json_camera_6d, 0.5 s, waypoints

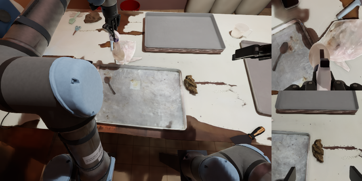R 384 -115 416, 3 -7 100, 100 1 -3, 88. L -125 -331 700, 1 45 89, 51 -77 38, 22. Camera 773, -1 -44 -90
{"right": {"position": [0.384, -0.115, 0.416], "rotation": [0.013, -0.998, -0.066, 0.999, 0.015, -0.029], "gripper": 0.088}, "left": {"position": [-0.125, -0.331, 0.700], "rotation": [-0.858, -0.456, 0.236, 0.513, -0.770, 0.380], "gripper": 0.022}}

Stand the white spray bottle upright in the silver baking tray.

{"right": {"position": [0.384, -0.115, 0.416], "rotation": [0.013, -0.998, -0.066, 0.999, 0.015, -0.029], "gripper": 0.088}, "left": {"position": [-0.028, -0.176, 0.703], "rotation": [-0.857, -0.458, 0.236, 0.515, -0.770, 0.375], "gripper": 0.000}}
